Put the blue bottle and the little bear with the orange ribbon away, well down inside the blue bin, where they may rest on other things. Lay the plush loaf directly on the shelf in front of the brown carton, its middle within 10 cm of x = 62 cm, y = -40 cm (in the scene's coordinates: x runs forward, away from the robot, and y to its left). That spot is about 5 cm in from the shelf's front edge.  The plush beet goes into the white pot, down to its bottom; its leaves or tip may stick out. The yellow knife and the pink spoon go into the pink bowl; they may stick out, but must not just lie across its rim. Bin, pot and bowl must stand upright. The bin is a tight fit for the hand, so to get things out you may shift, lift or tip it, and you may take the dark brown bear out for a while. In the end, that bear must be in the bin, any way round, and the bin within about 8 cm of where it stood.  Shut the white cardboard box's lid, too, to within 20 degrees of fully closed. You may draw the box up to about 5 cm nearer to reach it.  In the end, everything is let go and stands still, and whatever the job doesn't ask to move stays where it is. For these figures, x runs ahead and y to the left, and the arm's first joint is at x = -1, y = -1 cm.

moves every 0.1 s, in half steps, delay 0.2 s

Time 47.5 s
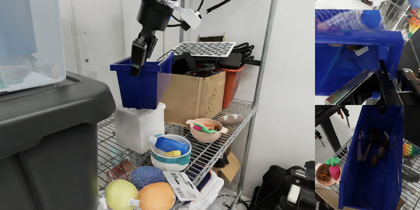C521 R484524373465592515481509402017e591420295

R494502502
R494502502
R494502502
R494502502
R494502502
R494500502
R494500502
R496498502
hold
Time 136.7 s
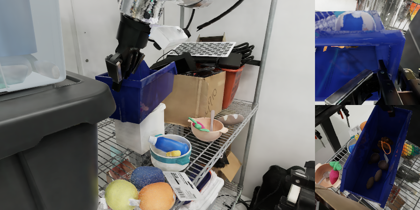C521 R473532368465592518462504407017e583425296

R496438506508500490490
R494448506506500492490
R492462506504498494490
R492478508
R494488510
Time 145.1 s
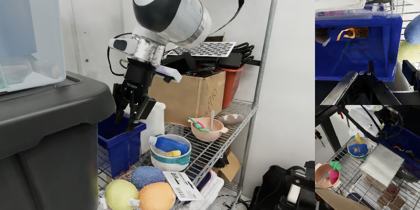C521 R476555361469593481569508428050e588444317

R586486525520572480495
R582484525522570480494
R576480524522570480500
R562480518520558484500
R548480514518548486500
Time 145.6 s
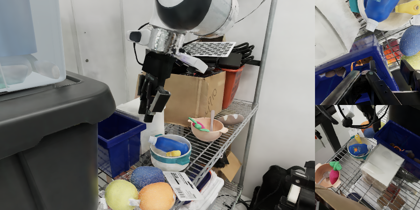C521 R491552367475597502534510407043e589430307

R528486508512530492500
R512492506508518494500
R502496506506508496500
R498498506506506498500
R494500506506504498500
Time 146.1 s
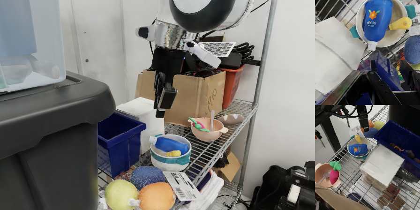C521 R499549369483598513513515402042e588424299

R494500504506502498500
R492500502
R494500502
R496498504
R498498504
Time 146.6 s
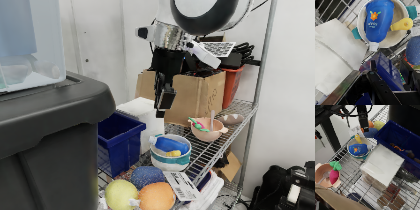C521 R499549369484598515511517402042e587424298

R498498506
R498500504
hold
hold
hold
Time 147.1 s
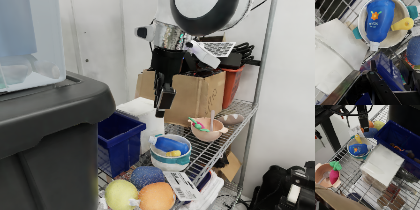C521 R499549369484598516511518402042e587424299

R492516514494504512500
R488532526490508524500
R480560540484512540500
R478584552480512552500
R478606542484510542495
R478616530490506530495
R470602514494502518500
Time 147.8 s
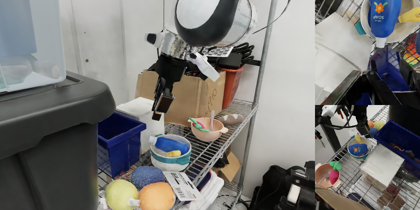C521 R497555374469594512502513401041e589429306

R462582500496500512500
R464562498496498508500
R470552502498498506500
R478534506
R484522508
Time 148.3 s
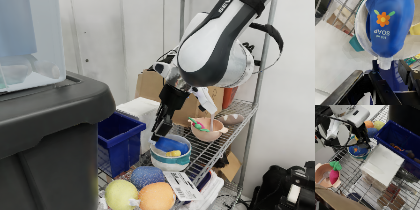C521 R495573376462592510498510400037e589442316

R490512508
R492508508
R494506504500498502462
R494506502500500502462
R496504498500500502466
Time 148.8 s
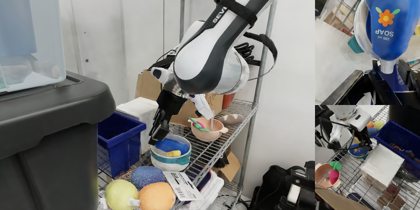C521 R493576377460591509499510400036e588445318

R498502498500500500476
R500502496500500500479
R500502498500500500479
R502502498500500500479
hold
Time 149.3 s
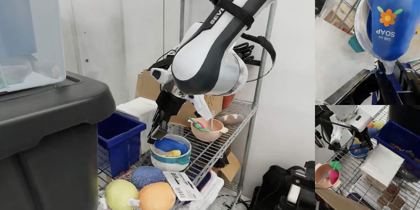C521 R492576377460591509499510401021e588446318

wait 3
R504482500
R506462502
R510434504
R516406506
R522370500
R532348492
R538354484496498494490
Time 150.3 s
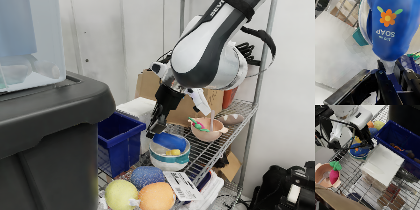C521 R491570379458590511498512401021e589443317

R542370478496498494490
R538414474496498492490
R534454474494498494490
R530482476494498494490
R526492480494498494490
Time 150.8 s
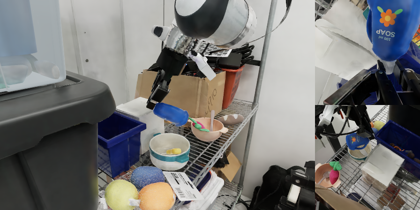C521 R493548381457590512498512401021e595431311

R522494484496498494490
R520490486496498496490
R516486488
R514486492
R510490496
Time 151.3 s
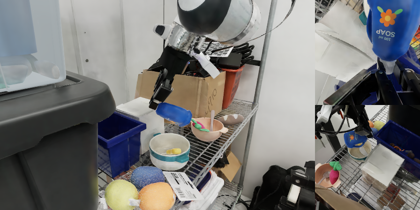C521 R495548379459591510498510401021e596429310

R504496498
hold
R496504500
R496504502
R496502502
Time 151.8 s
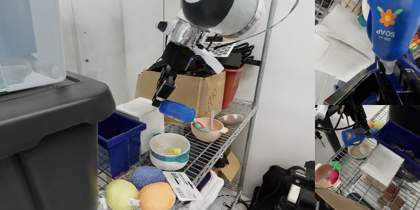C521 R497546378460591509499509400021e597428308

R496502504
R496502504
R496502504
R496502504
R496502504
R462492510496510506490
R428484516492518512490
R374470523484532520490
R334462531478542526490
R314462535474548528490
R310468541472548528490
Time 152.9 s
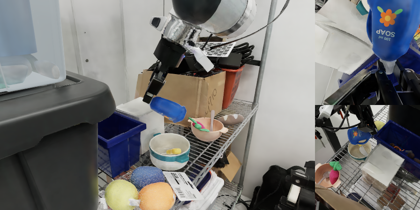C521 R487542379455589509490505401021e594430309

R320484545478538522490
R332498549484528516490
R356510549490518508490
R374518547494512504490
R414518539498508502490
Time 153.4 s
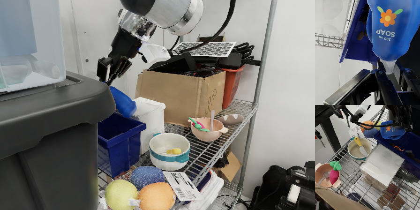C521 R456535383445583510468490406021e580443311

R448516534
R470538528
R478558526
R476586524
R470606522
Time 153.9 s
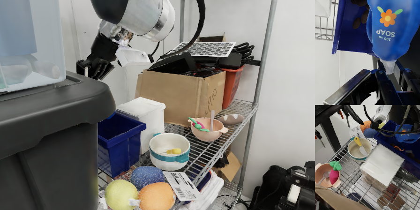C521 R443538386443582509465486407021e570457311

R468614520
R466614520
R472594518
R478576518
R484558516
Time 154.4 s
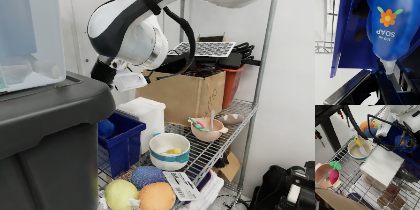C521 R440556388444582509464485408021e566472312

R490548514
R492532512
R494520510
R494510508504498498514
R496506506504498496513
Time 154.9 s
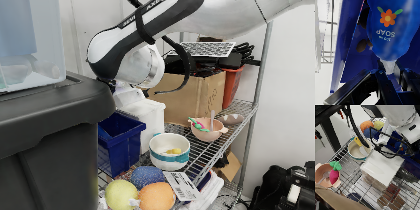C521 R439566389443582509463485408021e563484311

R496506504504498496513
R496506504504498498506
R498506502
R500506502
R502504502
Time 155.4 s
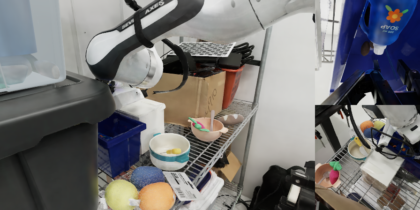C521 R438566390444582510464487407034e562487310

hold
hold
hold
hold
hold
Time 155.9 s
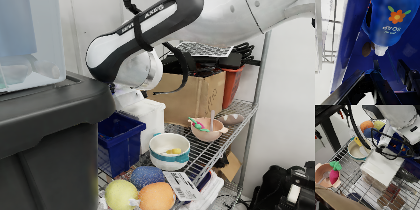C521 R438567390444582511464488407034e562487309

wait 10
R510472494
R520444492
R532412490
R544388488
R582402475494512490500
R616424459488520482500
R654460445482530470500
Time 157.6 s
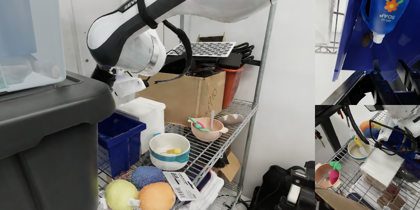C521 R440556390444582511465488407034e565474311

R680484439480538464500
R694498435480542460506
R698500431478544458506
R694498427478544456507
R688492427480544456500
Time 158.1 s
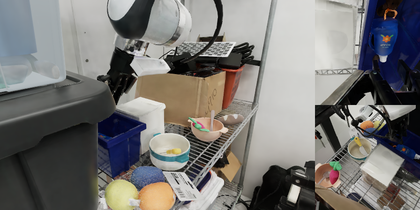C521 R465550384462592510447487416038e573447308

R676490429482542458500
R666490433482540460500
R634490443486534468500
R606492455490528476500
R560494468496518486500
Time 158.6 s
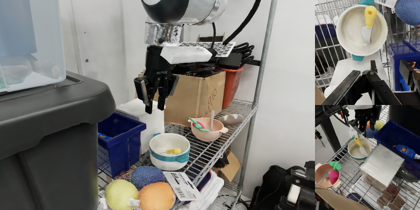C521 R499550373492600502424495435042e580430299

R526494480500510492500
R504494488
R494494492
R492494494
R492494496
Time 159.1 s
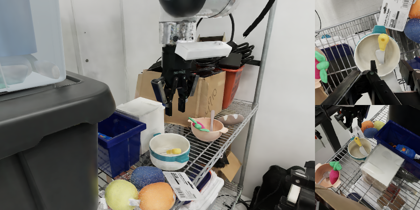C521 R510550369500600499418499443042e582425296

R494494498
R496496498
hold
hold
hold
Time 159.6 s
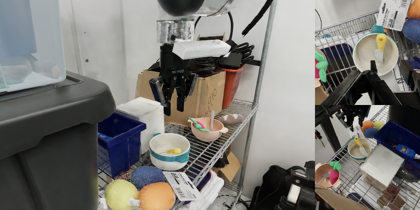C521 R509549368500600500418500443042e582425295

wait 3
R498530504492504506500
R496558506484508512500
R494600510476512518488
R488632514472514522488
R480632520478508520491
R472618520488504516500
R466578518494502514500
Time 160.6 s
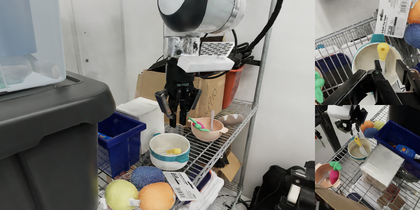C521 R512561367497599490414492449030e582429300

R462540514496500512500
R464514512498500512500
R468502516498500512500
R474504514498500510500
R478506512498500510500
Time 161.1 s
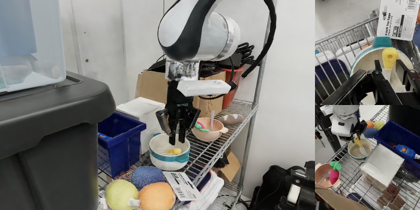C521 R512572368494599486414488450030e579437306

R484510510498500508500
R490510508
R494510506
R496506504
hold
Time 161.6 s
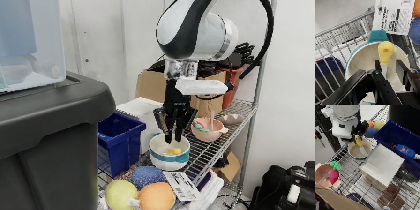C521 R509573369490598485414484451030e580438307

hold
R500496498
R502496498
R502498498
R502498498
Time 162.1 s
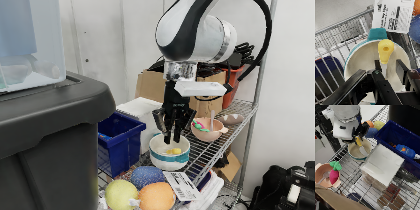C521 R508573370490598485415484451030e579439308

R504498498
R502498498
R502498498
R502498498
R502510496
R502520494
R502532494
R500544492
R498550492
R496550492
R496538494
R494524498
R494512500
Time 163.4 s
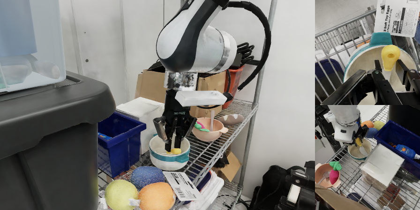C521 R509580368490598485414484451030e578442309

R494506502
R494504502502498500470
R494504502500498500470
R494504502500498500473
R496504502500498500478
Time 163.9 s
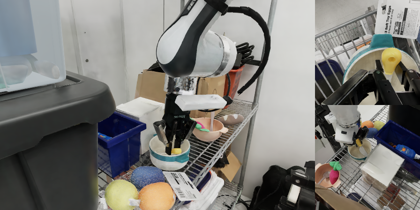C521 R509581368490598485414484451024e578443310

R498506502500500500478
R500506502500500500478
R500506502
R500506500
R500506500
R502506500
R502486500
R502466500
R504430500
R510396500
R520354498
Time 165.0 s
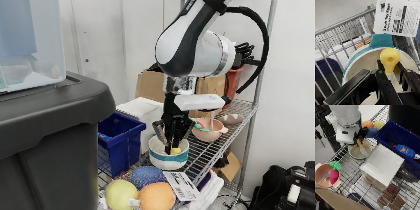C521 R508581369489598486415484450022e578442309

R530322494
R538330490
R542352484
R542402478
R538446474496502496490
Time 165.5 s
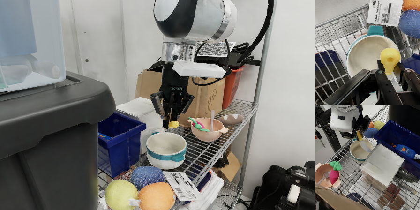C521 R507559372488598487415483449022e582433305

R532474474496502496490
R528486476496502496490
R526484480496502496490
R524482484
R522478486
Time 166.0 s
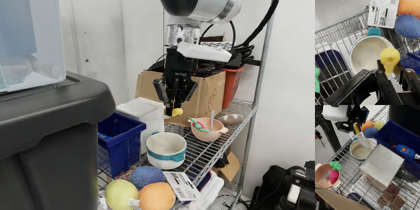C521 R509552371489598487415484449022e585428302

R516480490
R510486492
R504494496
hold
R498506500
